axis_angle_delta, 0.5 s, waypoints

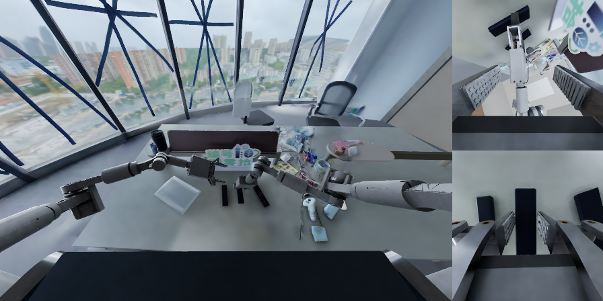R 498 -96 58, 32 13 -94, 2 -99 -13, 36. L 473 1 248, 10 -85 -51, 92 -11 37, 78. Base. Camera 58 -2 811, 73 0 -68, 0 -100 0

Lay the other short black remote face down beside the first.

right position: 0.4 0.1 -1.0; rotation: -0.93 -0.25 0.27 6.5; gripper: 0.0
left position: 1.1 -0.1 0.4; rotation: 0.18 0.98 -0.12 2.2; gripper: 8.1
base: 0.0 0.0 0.0
